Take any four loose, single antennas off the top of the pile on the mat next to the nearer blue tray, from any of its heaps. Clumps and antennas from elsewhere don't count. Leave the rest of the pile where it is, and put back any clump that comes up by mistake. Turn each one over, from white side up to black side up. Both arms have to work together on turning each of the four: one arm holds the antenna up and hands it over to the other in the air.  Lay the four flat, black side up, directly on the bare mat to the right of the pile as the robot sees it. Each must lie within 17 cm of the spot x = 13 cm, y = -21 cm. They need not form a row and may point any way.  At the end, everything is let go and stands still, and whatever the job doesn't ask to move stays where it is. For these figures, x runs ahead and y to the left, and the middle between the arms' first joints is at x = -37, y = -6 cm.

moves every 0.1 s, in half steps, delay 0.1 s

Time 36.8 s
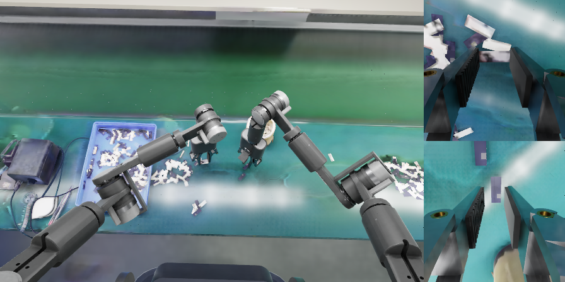C563 R536789373500600500428500569020e596722322 L495789377499600500594501533032e431717330

hold
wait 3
R492492499499506514500 L502492498499502488490
R484484497500514526500 L502486498500506476490
R486484495500518528500 L496486498500506474490
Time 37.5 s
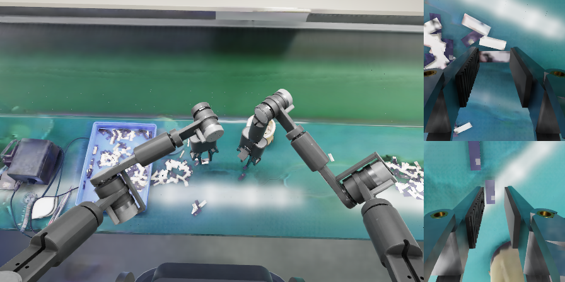C563 R533787373493600500430495571020e598723322 L496787376505600500595495531032e428718330

R485486491498516530500 L496488496500506474490
R485488491496516530500 L498488494500506474490
R485488491496516530500 L497488492500506474490
R485488489494516531500 L499488492500506472490e433528491
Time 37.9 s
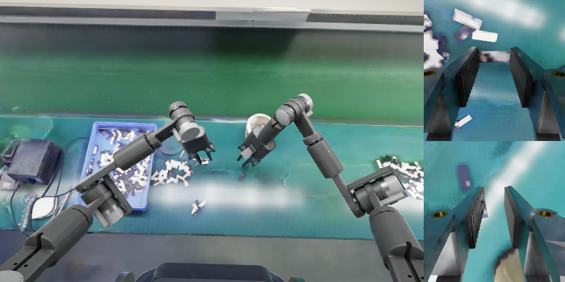C563 R529783372471596501442481579020e606730317 L497784375525597499594477526032e415726328

R485488489494516529500 L497490492500506472490e431526490
R485488489494516529500 L492490495502506476490
R483488489492514531500 L495490492502504476490
R485490489490514531500 L497488492502504474490
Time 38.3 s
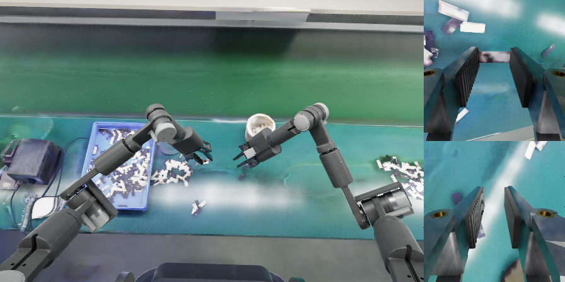C563 R525779370450587502456473586020e612738310 L498781374544590498588458521032e403732325

R485490487490514529500 L497490490502506474490
R483488487490514529500 L497490490502504474490
R483488489490512531500 L499490490502504474490
R483488489488512531500 L499490490502504474490
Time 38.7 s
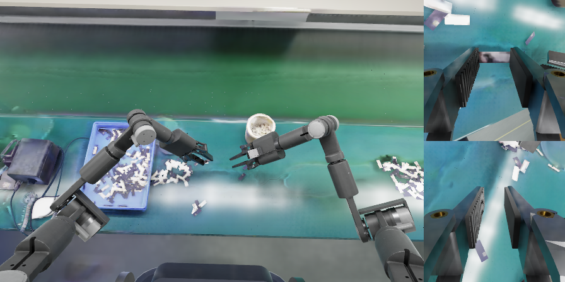C563 R521775368432574502471471591020e614745302 L499777372561580497579441516032e395739319

R483488487488512531500 L499490490502504474490
R481488487488510531500 L499490490504504474490
R483490489486510529500 L499490490504504474490
R481488491486510529500 L499490488502504474490
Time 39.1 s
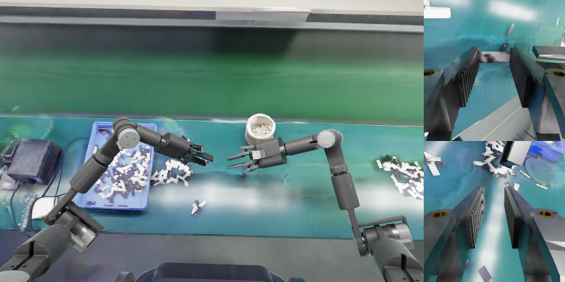C563 R517772366418557503485473595020e614752293 L499774370575566497566425511032e390746312

R479486490486508531500 L499490490502502474490
R479486490484506531500 L501486490504502474490
R479486494484506531500 L503484488504502474490
R480486498484506531500 L503482488504502474490
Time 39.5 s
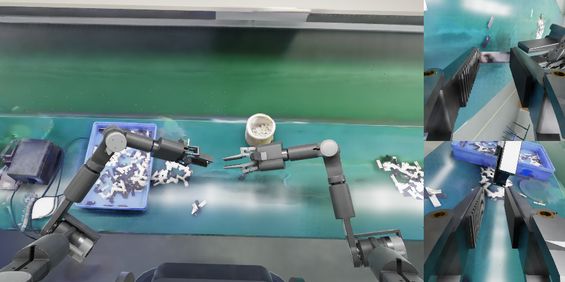C563 R513768365407537503495481598020e610758287 L500770367587550496550414506032e387752304

R478486498484506531500 L503480488504502474490
R478484500484504529500 L503480492504502474490
R478484500484504529500 L506480496504502474490
R478482500484502531500e451508490 L506478498504500472490
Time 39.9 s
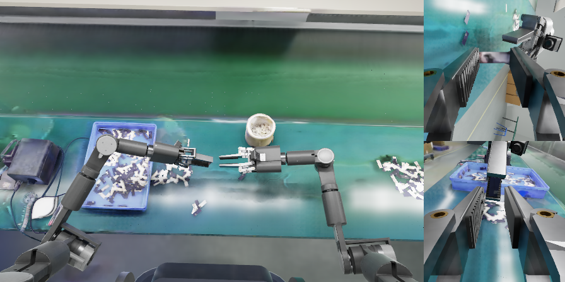C563 R509765365401516504502491600020e603761283 L501766365595532496532405501032e387756297

R476484498482500532500 L506476500504500472490
R484488501489502519500 L504488500501500484490
R494496500496502506500
hold
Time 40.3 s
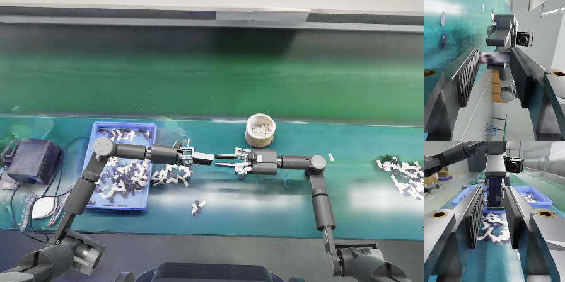C563 R506762365400500504504500600020e596762281 L502762365598517496517402499032e389759294

hold
hold
R488500503
R476500504 L500498500
R482500501
